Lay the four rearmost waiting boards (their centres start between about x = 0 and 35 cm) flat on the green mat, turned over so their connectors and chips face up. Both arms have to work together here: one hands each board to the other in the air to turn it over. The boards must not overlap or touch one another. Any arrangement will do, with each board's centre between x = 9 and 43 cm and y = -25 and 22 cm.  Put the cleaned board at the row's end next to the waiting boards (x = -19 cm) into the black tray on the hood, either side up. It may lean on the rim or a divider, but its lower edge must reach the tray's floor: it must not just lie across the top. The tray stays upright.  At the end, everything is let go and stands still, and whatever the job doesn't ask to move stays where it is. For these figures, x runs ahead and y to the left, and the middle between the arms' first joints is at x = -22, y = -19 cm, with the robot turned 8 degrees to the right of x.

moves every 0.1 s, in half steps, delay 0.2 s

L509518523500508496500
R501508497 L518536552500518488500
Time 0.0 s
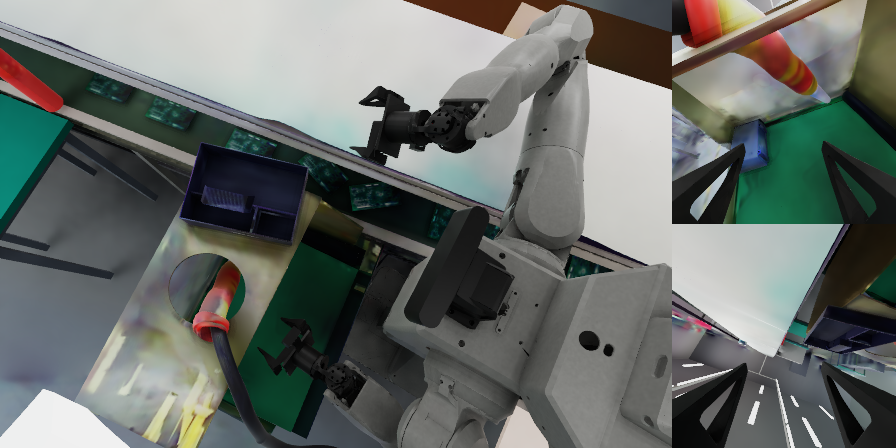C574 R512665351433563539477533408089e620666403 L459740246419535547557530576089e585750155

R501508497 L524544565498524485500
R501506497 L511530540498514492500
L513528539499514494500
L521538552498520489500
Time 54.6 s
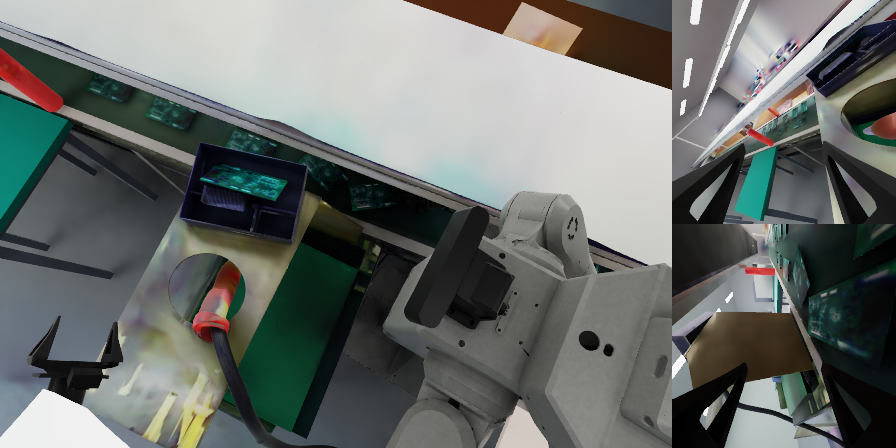C574 R558795359403520511520598499089e656746262 L386672255505513599569572487089e468680134

R539532535496510489500e501504509
R512512514e500502504
R499502505
R497498502
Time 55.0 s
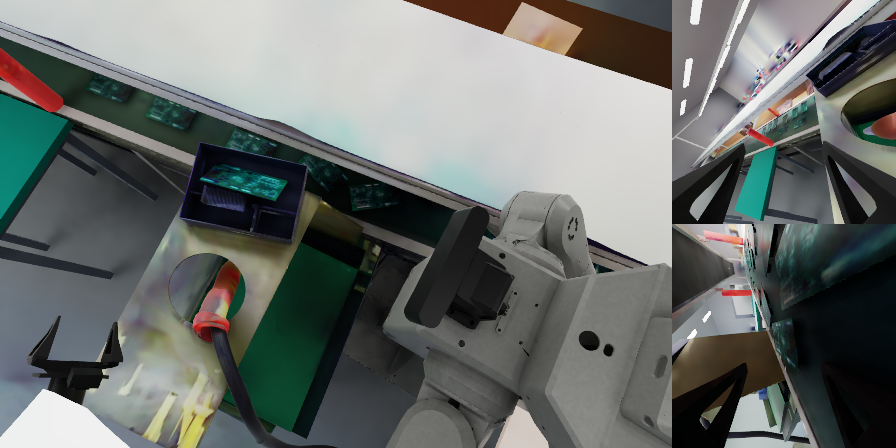C574 R571807369408535520534594492089e657747264 L386672255505513599569572487089e468680134

R497496502
R497498502
hold
R489500502e494506501
R465504504e480516509
R436508509500496500500e463530517
R412504512501492502500e449540527
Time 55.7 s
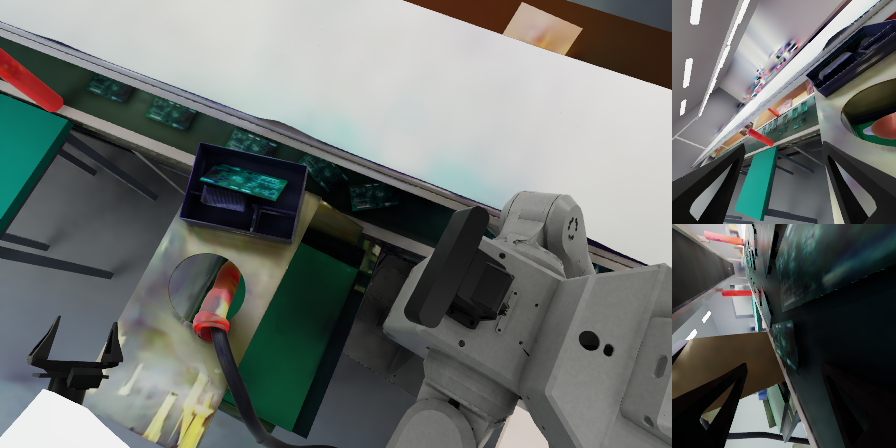C574 R570807370408535520534594493089e656749265 L386672255505513599569572487089e468680134

R408502516501494502500e443542529
R417500513500494500500e450536525
R500500500500500500500
R500500500500500500500
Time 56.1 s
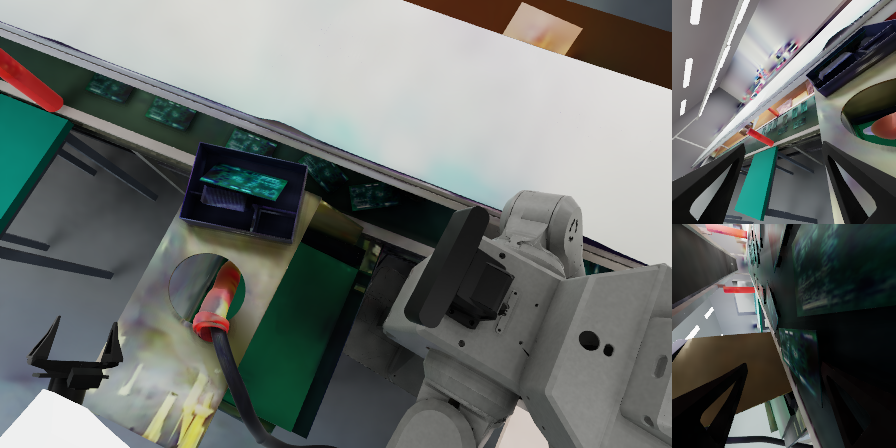C574 R558806373407533518533594495089e649754268 L386672255505513599569572487089e468680134

R502504492
R503512494
hold
hold
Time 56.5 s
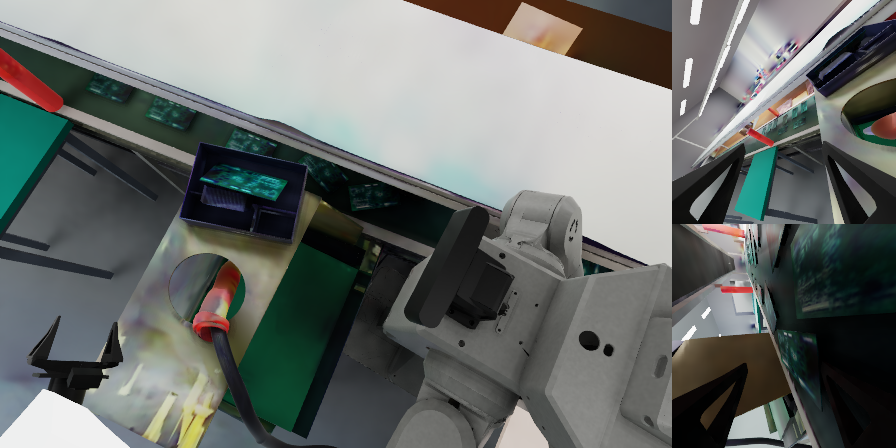C574 R556806373408534518533594495089e648755269 L386672255505513599569572487089e468680134

R487502501e493506504
R458504503499496498500e476516514
R450504506e472520519
R460496507e479516515
R485498502
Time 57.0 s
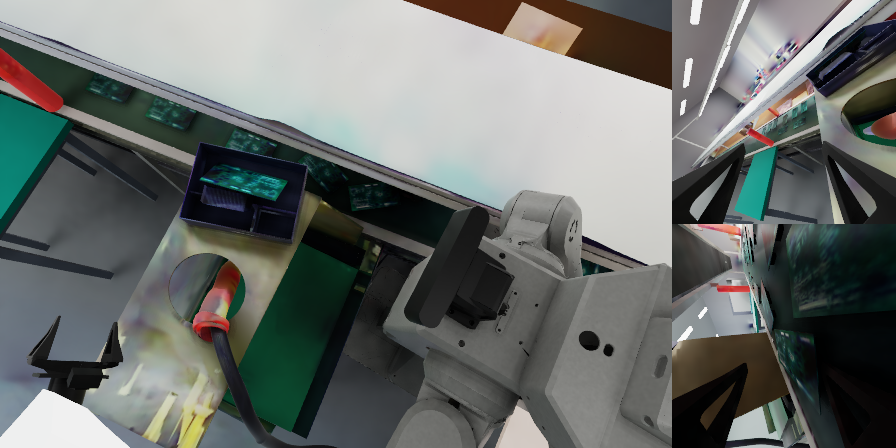C574 R553807373408536517535593494088e647755269 L386672255505513599569572487089e468680134

hold
hold
hold
hold
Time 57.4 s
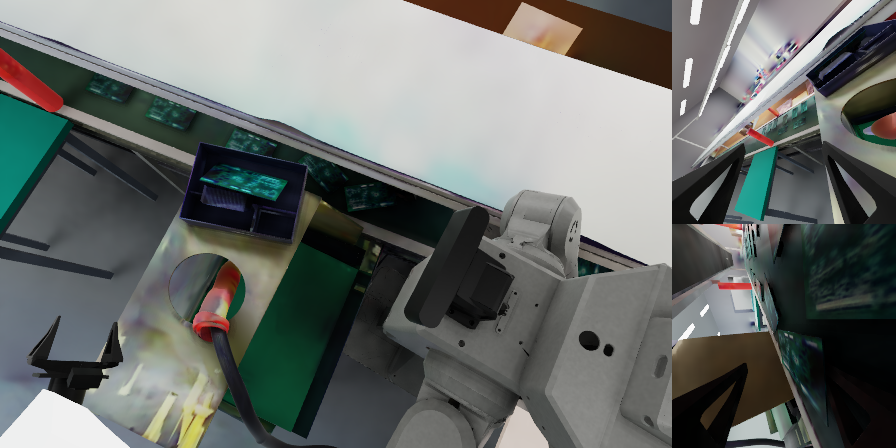C574 R548807373407534515534594495088e644757271 L386672255505513599569572487089e468680134

R503502501500500500460
R501500502500500500460
R500500500500500500460
R498498501500500500460
R499498503500500500462
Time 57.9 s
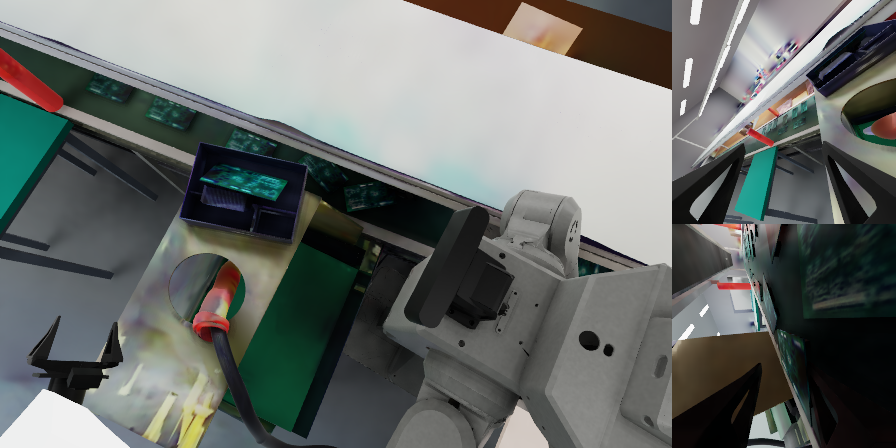C574 R549807373407535515534594494046e644757271 L386672255505513599569572487089e468680134

R499500503500500500478
R500502500
R503506501
R503506501
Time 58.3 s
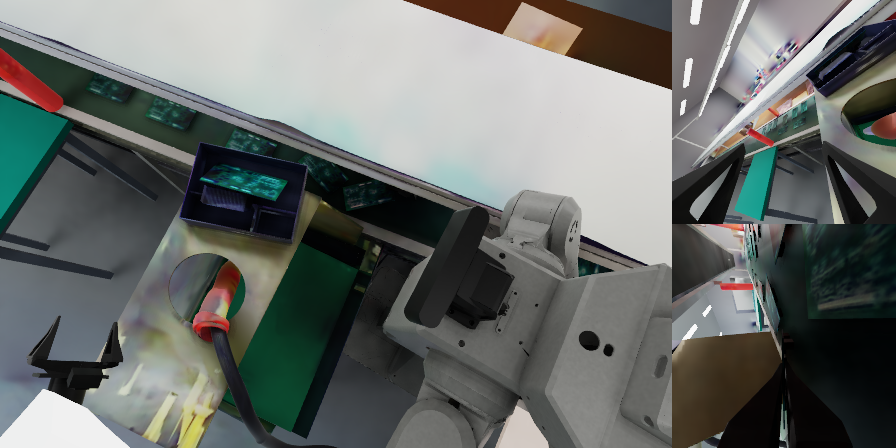C574 R548806373407533515533594494003e644757271 L386672255505513599569572487089e468680134

R502504499
R502504499
R502504499
R502504499
R503504501
R502504499
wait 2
R500502500501500502498e503500501
R502498499504500502498e507496500
R505492497507500508498e512494497
R512484497510502513498e518488492
R514474492512504516498e523484489
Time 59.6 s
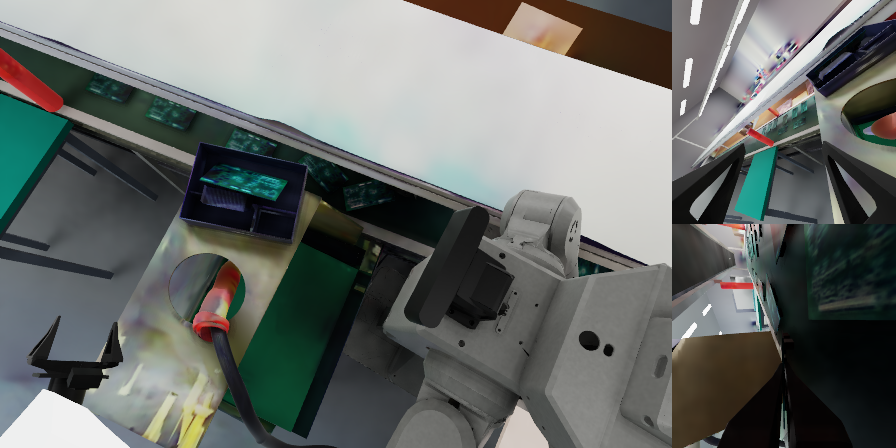C574 R548806373407533515532595496003e645757271 L386672255505513599569572487089e468680134

R515464487515502521498e529480486
R517454481518500527498e531478486
R514446473520498530498e532476488
R517442465521494532498e533474485
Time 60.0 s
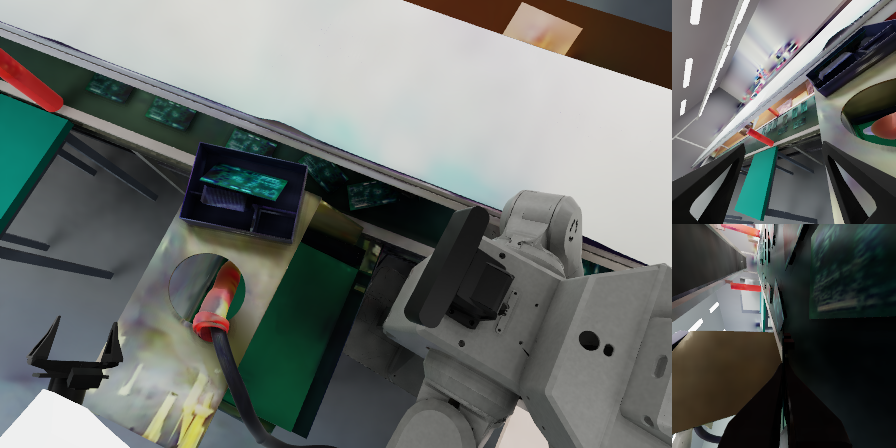C574 R553804372405525520526596506002e649754269 L386672255505513599569572487089e468680134

R523438456522492534498e536472486
R528436449524490533498e536472486
R531438438524486533498e535470484
R533440430524482533498e533470485
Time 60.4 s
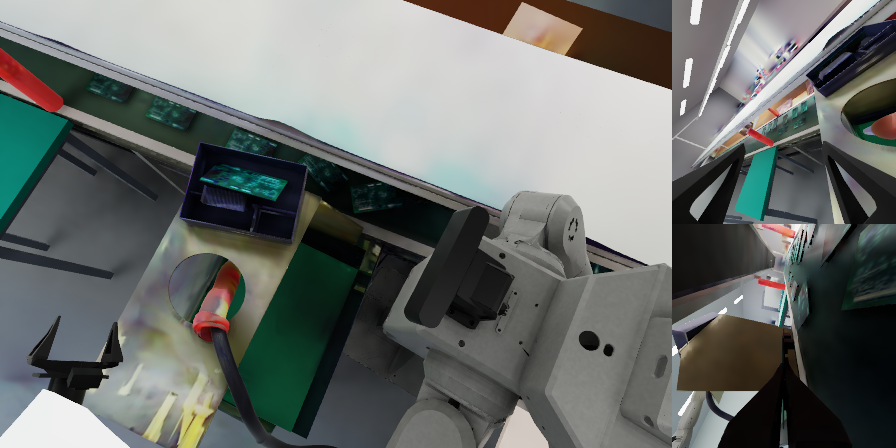C574 R557796365402504518508597522002e655749266 L386672255505513599569572487089e468680134

R535440424522480534498e532470488
R538444422518480531498e531472489
R542448425517478529498e528472488
R541452428515478526498e524474490
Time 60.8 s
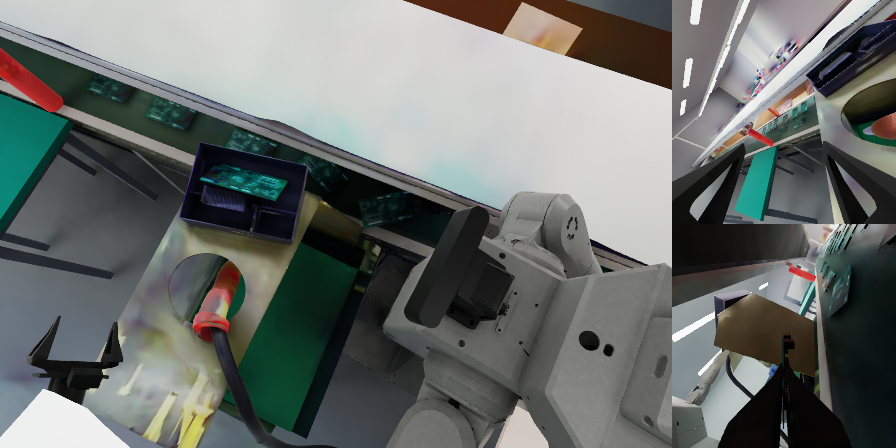C574 R563787350401485504487592538002e661744263 L386672255505513599569572487089e468680134

R536456435512480525498e521478492
R531460445509484523498e518482494
R526466457506486518498e513486495
R517472474504492514498e508492498
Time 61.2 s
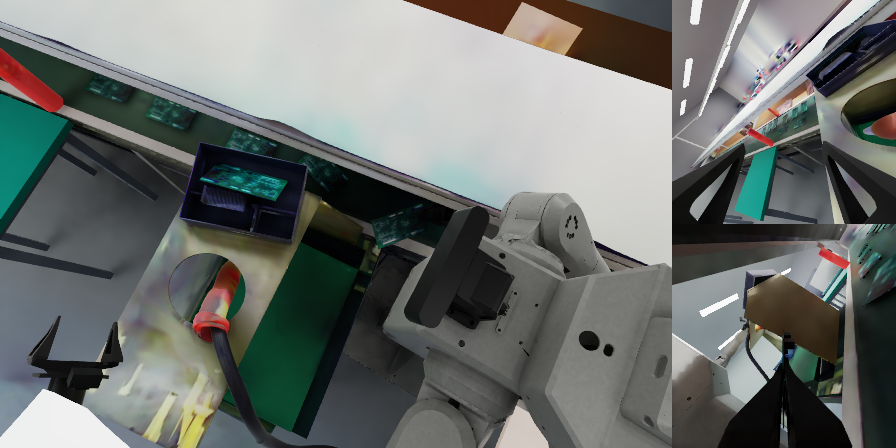C574 R570781337405473488470584545002e665740262 L386672255505513599569572487089e468680134

R508476491501496513498e504496500
R504478495500498512498
R503478498499498510498
R503478498499498510498
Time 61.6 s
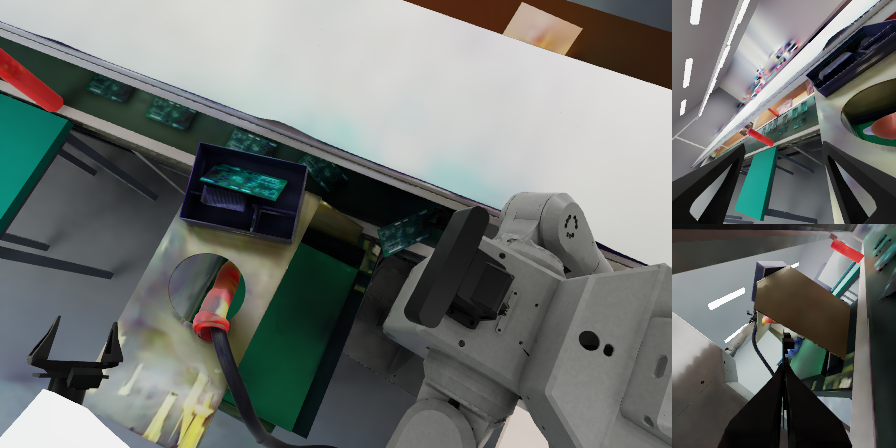C574 R573780332406471483466582545002e667738261 L386672255505513599569572487089e468680134

R502478499499498510498
R502476499499498510498
R501484497498498508498
R501490497
hold
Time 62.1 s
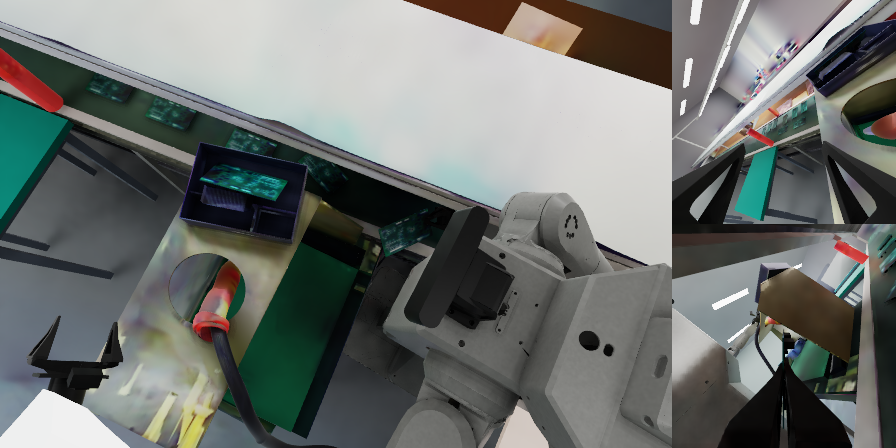C574 R573778332407468482463581545002e667738261 L386672255505513599569572487089e468680134

hold
hold
R487496489507498500498e499500498
R452488456524494502498e494502494
R412474417543490507498e490504490
